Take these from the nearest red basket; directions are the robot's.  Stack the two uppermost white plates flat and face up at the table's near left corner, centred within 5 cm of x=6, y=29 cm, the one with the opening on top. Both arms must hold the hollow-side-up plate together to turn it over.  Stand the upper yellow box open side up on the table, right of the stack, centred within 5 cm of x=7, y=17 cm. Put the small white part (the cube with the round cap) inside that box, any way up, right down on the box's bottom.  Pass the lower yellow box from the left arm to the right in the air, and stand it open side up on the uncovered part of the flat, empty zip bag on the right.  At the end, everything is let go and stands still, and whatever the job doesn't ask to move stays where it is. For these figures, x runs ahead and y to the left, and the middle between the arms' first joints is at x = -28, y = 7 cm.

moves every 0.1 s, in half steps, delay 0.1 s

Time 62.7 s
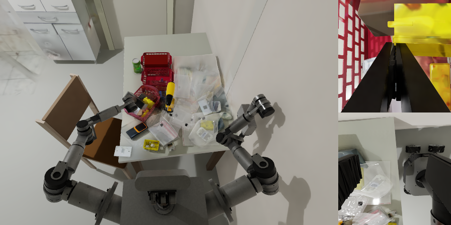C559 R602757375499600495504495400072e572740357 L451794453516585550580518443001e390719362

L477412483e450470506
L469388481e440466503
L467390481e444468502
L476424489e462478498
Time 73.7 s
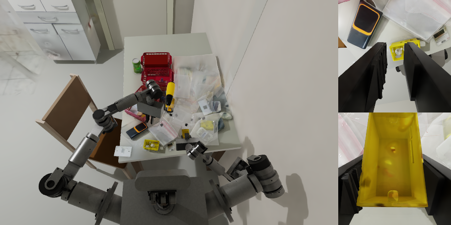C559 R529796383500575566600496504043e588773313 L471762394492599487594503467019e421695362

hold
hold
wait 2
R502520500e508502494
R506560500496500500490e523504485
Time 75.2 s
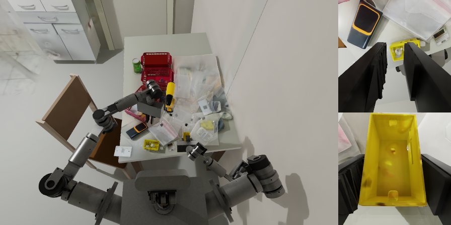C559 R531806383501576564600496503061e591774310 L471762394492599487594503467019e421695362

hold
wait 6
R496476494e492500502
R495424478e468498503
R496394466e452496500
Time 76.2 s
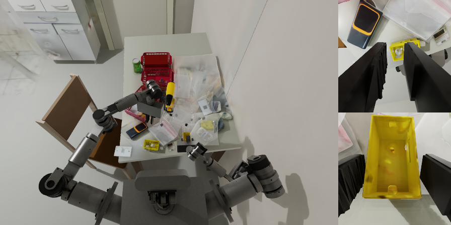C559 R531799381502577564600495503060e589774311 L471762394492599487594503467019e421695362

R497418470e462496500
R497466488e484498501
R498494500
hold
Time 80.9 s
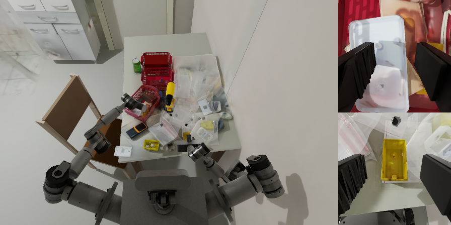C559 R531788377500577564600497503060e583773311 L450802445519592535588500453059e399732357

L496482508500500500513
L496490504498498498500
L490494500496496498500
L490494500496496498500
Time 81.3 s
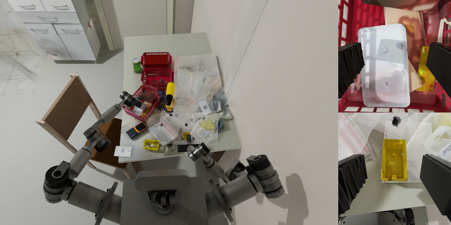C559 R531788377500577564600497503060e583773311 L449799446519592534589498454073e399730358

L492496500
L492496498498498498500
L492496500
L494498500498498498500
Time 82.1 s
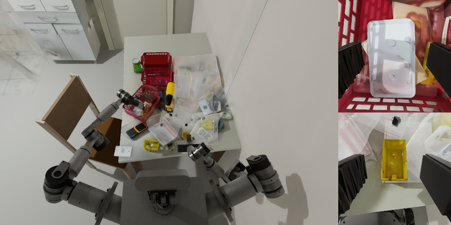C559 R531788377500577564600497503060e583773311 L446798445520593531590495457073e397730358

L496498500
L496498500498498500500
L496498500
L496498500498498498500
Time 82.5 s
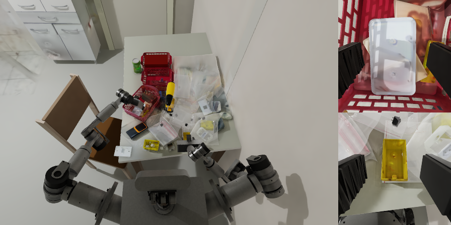C559 R531788377500577564600497503060e583773311 L445797445520593531591494458073e396730358

L496498500
L496498500
L496498500498498500500
L496498500
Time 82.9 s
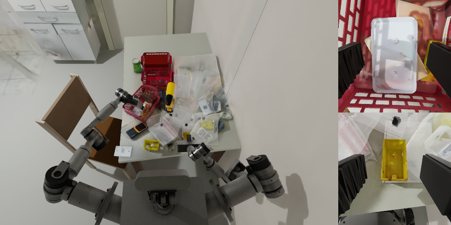C559 R531788377500577564600497503060e583773311 L444797445521593530591493459073e396729359

hold
hold
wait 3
L504514500504500496500e492518492
L512538503512500491500e483546475
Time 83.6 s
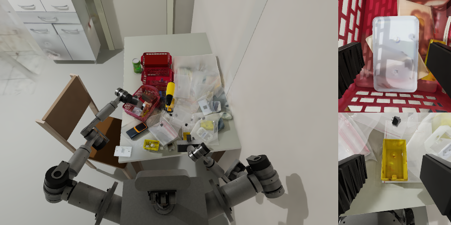C559 R531788377500577564600497503060e583773311 L444797445521593530591492459073e396730358

L510544500512500491500e483548473
L502524496e493522486
L500506496
hold
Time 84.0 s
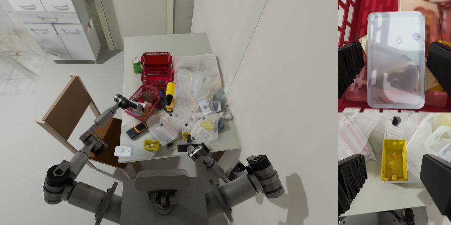C559 R531788377500577564600497503060e583773311 L444803445525590536591491459073e393736355

hold
hold
L502504504e508496502
L504510510e518490507
L504510510e518490507
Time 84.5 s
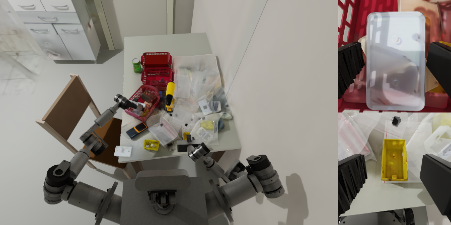C559 R531788377500577564600497503060e583773311 L445804446525590536591490460073e393736355

L502502506e512494505
hold
hold
hold
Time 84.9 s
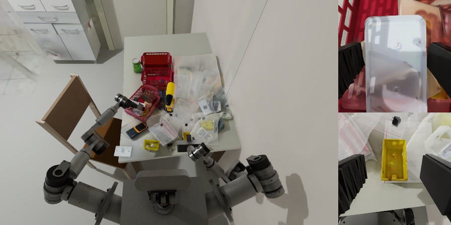C559 R531788377500577564600497503060e583773311 L445804447525590536591490460073e395735355

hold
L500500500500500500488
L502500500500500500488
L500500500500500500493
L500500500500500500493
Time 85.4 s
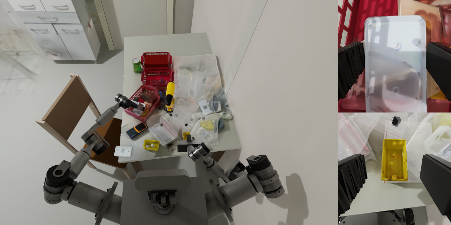C559 R531788377500577564600497503060e583773311 L445804447525590536591490460068e395735356

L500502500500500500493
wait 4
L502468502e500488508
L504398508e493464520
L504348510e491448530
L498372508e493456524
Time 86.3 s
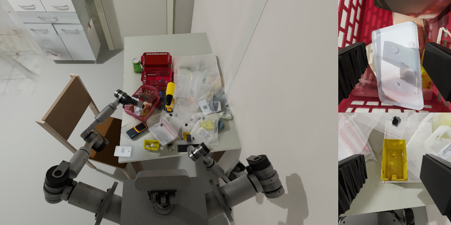C559 R531788377500577564600497503060e583773311 L446786447525590535591491459063e394731358

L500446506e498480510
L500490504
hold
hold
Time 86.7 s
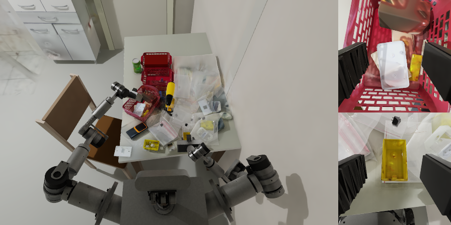C559 R531788377500577564600497503060e583773311 L446779448526590536591490459062e393727360

hold
L500492500500500500511
L500484500500500500511
L500490500
hold
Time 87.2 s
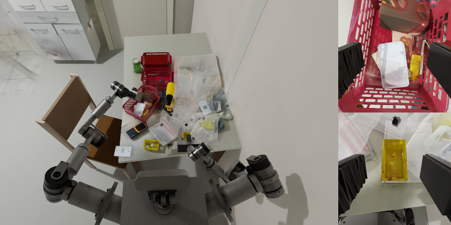C559 R531788377500577564600497503060e583773311 L446777448526590536591490459073e393726360

hold
hold
L500528496494496500500e508504498
L497590484484488501500e520514493
L489630471480482503500e527524487
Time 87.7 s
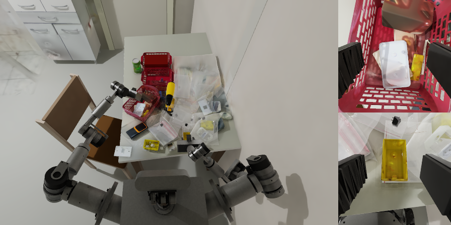C559 R531788377500577564600497503060e583773311 L445785448524591533593488464073e395727360

L489606473484486503500e523522489
L495546488494496502500e510508494
L498508498
hold
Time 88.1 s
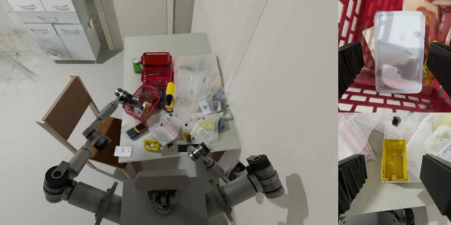C559 R531788377500577564600497503060e583773311 L444799444521594527595487471073e398730358

hold
hold
L504506500e506498500
L508518502e516498501
L506520502e516498499
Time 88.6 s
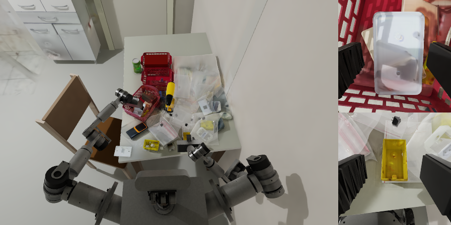C559 R531788377500577564600497503060e583773311 L444801444521594527595487471073e398730358

L504510500e510498500
hold
hold
hold
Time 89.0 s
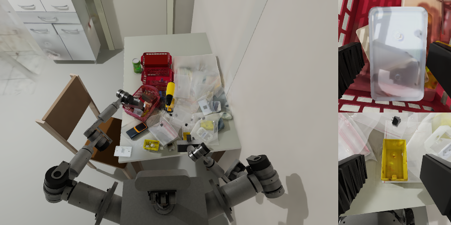C559 R531788377500577564600497503060e583773311 L445802444521594527595487471073e400730358

hold
L502500500e504498502
L504500500e506496502
L504498500e506496502
Le504498500
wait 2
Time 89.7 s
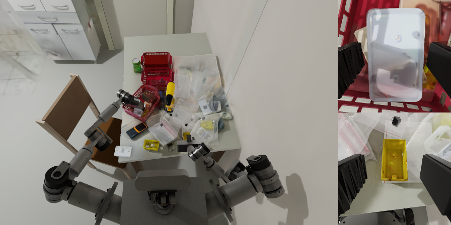C559 R531788377500577564600497503060e583773311 L445802444521594527595488470073e401730358

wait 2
L502506502e506496500
L504512504e516494501
L504512504e516494501
L504506502e510496500
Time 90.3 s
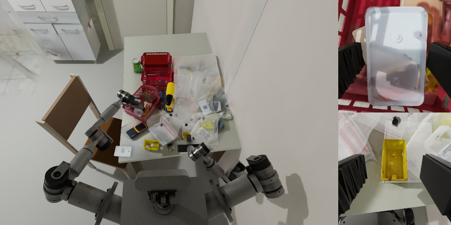C559 R531788377500577564600497503060e583773311 L445804445521594527595487471073e402730358

hold
hold
hold
hold
L500500500500500500460
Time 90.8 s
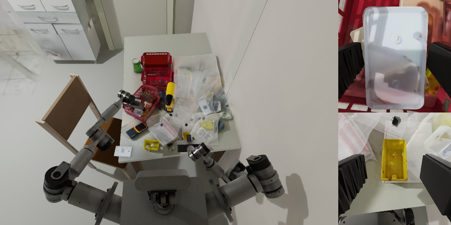C559 R531788377500577564600497503060e583773311 L446804445521594527595488471073e403729358

L500500500500500500460
L500500500500500500460
L500500500500500500460
L500500500500500500460
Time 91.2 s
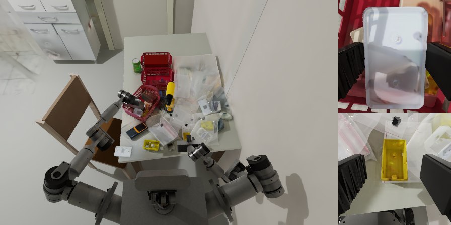C559 R531788377500577564600497503060e583773311 L446804445521594527595488471067e403729358

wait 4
L508492504
L516484509
L514486507
L500486506
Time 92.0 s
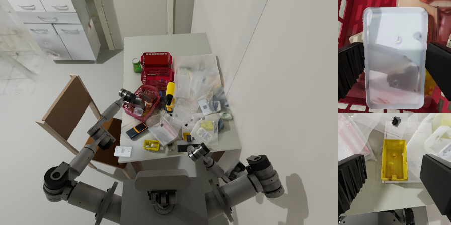C559 R531788377500577564600497503060e583773311 L447803446521594527595488471067e405727359

L488482509
L494480508
L500482506
L502490502
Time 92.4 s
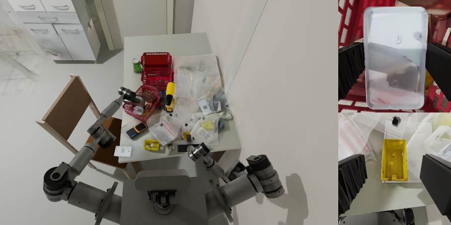C559 R531788377500577564600497503060e583773311 L448799447521594527595488470067e405725360

L500496502
hold
hold
hold
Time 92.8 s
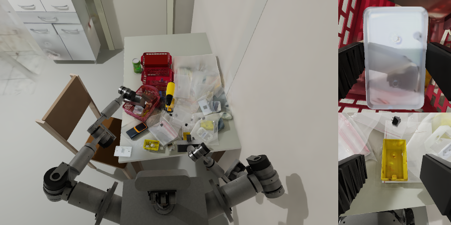C559 R531788377500577564600497503060e583773311 L448798447521594527595488470067e406724360

hold
L500488500
L502476500
L502472502
L500472502
L500474502
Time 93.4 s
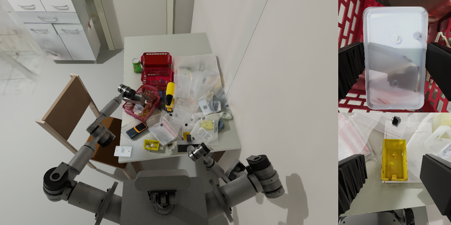C559 R531788377500577564600497503060e583773311 L448793447521594527595488470067e404723361

L500474502
L500472500
L500472502
L500474502
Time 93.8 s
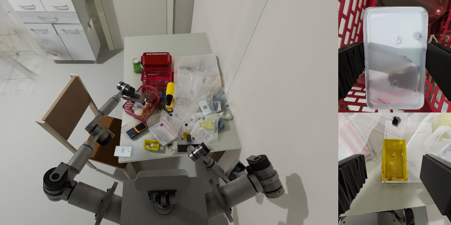C559 R531788377500577564600497503060e583773311 L448787447521594527595488470067e403721362

L500476502
L500474500
L500472500
L500472502
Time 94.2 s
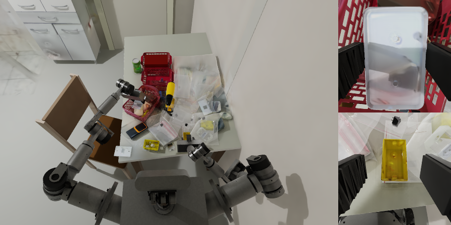C559 R531788377500577564600497503060e583773311 L448782447521594527595488470067e403720362

L502472502
L502476502
L500488502
hold
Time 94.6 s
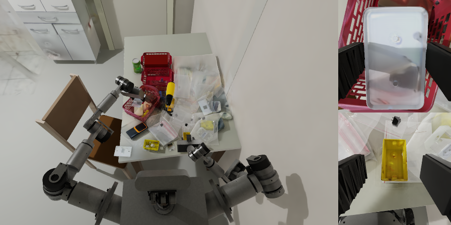C559 R531788377500577564600497503060e583773311 L448777448521594527595488470067e403717363

hold
hold
L504500498498498496490e498502500
L516504493497492488490e488510497
L533508485495486478490e476522495
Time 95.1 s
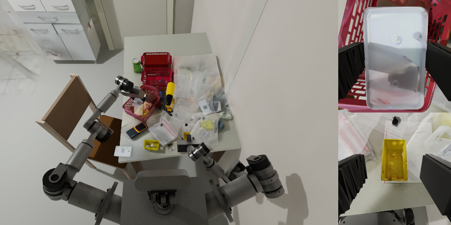C559 R531788377500577564600497503060e583773311 L450777447525593527595482473067e401719363

L543512476491484468490e466532491
L552510466486480459490e457540486
L556502454480474455490e451544482
L557494444474474451490e445546478
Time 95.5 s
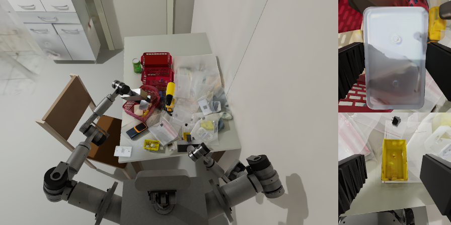C559 R531788377500577564600497503060e583773311 L462777440548585524588453492067e392726360

L553486434470474449490e441548471
L547476426466474450490e439546467
L542470420462478452490e441542465
L534466417460480456490e444536463
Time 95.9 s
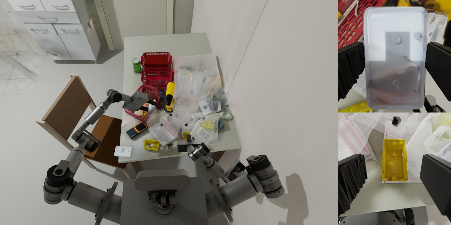C559 R531788377500577564600497503060e583773311 L474771424574566516562425524067e380735354

L524462421460484462490e448532464
L515464425463488468490e453526466
L511466436469490475490e459520470
L506476452477494481490e471514477
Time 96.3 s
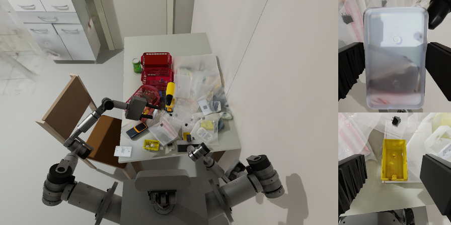C559 R531788377500577564600497503060e583773311 L479762408587548509538423551067e371741347

L501488472486496489490e483508485
L498498490494498498490e494504494
hold
hold
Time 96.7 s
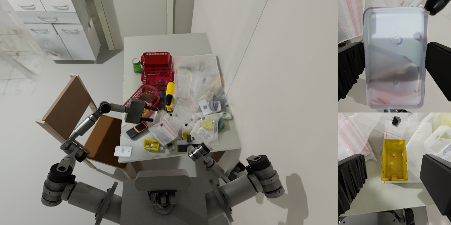C559 R531788377500577564600497503060e583773311 L479760405589544508533424556067e368742345

hold
hold
R500492500500500500511
R500484500500500500511
R500488500e503496524
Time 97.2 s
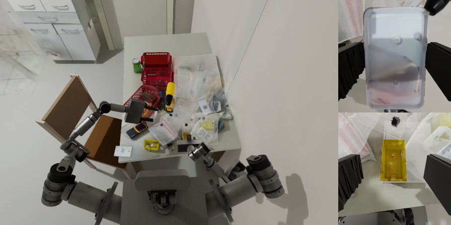C559 R531787377501577564600496503071e583773312 L479760405589544508533424556067e368742345

Re507496520
hold
hold
hold
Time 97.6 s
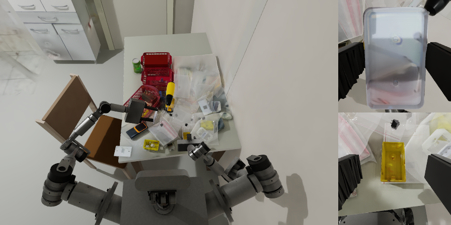C559 R531786377501577564600496503071e583772314 L479760405589544508533424556067e368742345

R498500502500500502500e502500502
R490500504502502508500e504500500
R482498507503506516500e504502496
R473496511503508522500e504502496
R467494513503510528500e504502494
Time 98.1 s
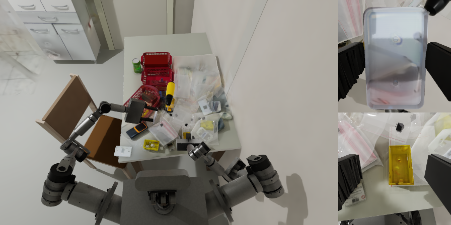C559 R527786378496575566600505500071e584772314 L479760405589544508533424556067e368742345

R459492514502512536500e506502492
R455490514502514542500e508502492
R451486514500516546500e506502490
R447484514498516550500e506502490
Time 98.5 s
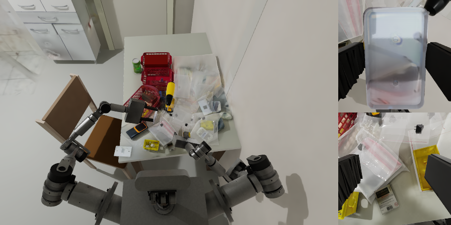C559 R516782382478569569591539489071e586773312 L479760405589544508533424556067e368742345

R447478512496518554500e508502490
R448474510492518556500e507502488
R448470510489518560500e509502488
R452466510489518562500e511502486
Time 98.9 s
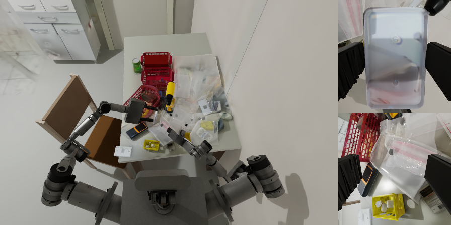C559 R505777384462560570567570477071e587773309 L479760405589544508533424556067e368742345

R456462508487516559500e511502486
R460460504483514559500e509502488
R464458504483514559500e509502488
R472458505482514555500e508502490
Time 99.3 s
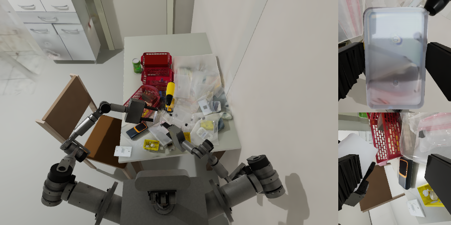C559 R495768386445545570524589462071e589774307 L479760405589544508533424556067e368742345

R478458505482510551500e506502490
R482458505484508549500e508502490
R488464503484508543500e508502492
R492468504486506535500e504500494
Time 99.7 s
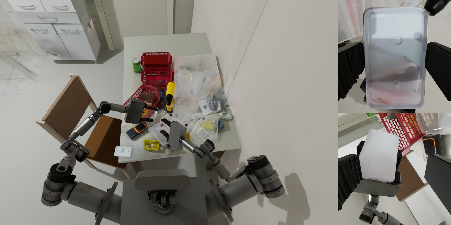C559 R490758387435530570485585449071e591774304 L479760405589544508533424556067e368742345

R494474502489504530500e504500494
R496482502491502522500e504500496
R498490502495502512500e502500498
R500496500e500500500
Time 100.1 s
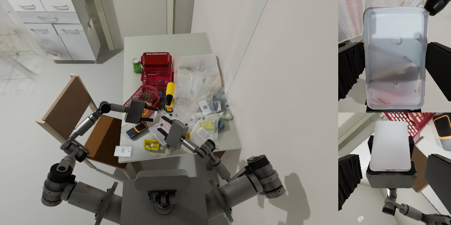C559 R488752387432522570467576444071e592774303 L479760405589544508533424556067e368742345

hold
hold
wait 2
R489502512502498500500e499498512
R472510535504494504500e495496530
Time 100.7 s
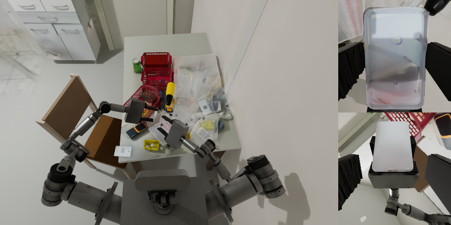C559 R488753389432522570466576444071e591774304 L479760405589544508533424556067e368742345

R472512539502496504500e495496530
R489508520e495498514
R498498504
hold
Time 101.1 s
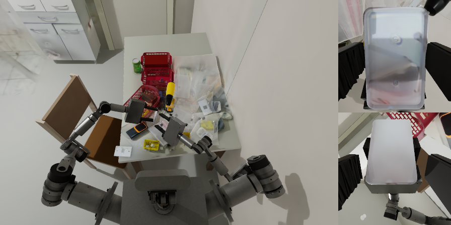C559 R484755393430520569466576444071e591774308 L479760405589544508533424556067e368742345

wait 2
Re506500506
R500498504e507498512
R498496506502498500500e505498512
R500498502e504500506
